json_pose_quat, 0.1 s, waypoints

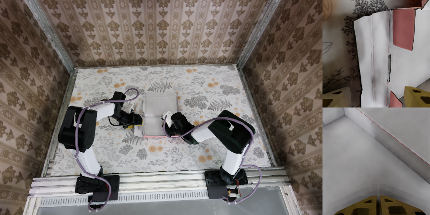R 300 -27 14, 57 52 -64, 68 -73 0, 0. L 294 127 28, -3 -57 -82, -4 -82 58, 44. Camera -146 25 935, 52 -3 -86, -5 -100 1
{"right": {"position": [0.300, -0.027, 0.014], "rotation": [0.153, -0.843, -0.332, -0.395], "gripper": 0.000}, "left": {"position": [0.294, 0.127, 0.028], "rotation": [0.302, 0.953, -0.026, -0.010], "gripper": 0.044}}

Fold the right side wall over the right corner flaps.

{"right": {"position": [0.288, -0.038, -0.004], "rotation": [0.139, -0.861, -0.337, -0.355]}, "left": {"position": [0.289, 0.105, 0.030], "rotation": [0.309, 0.951, -0.025, -0.016]}}
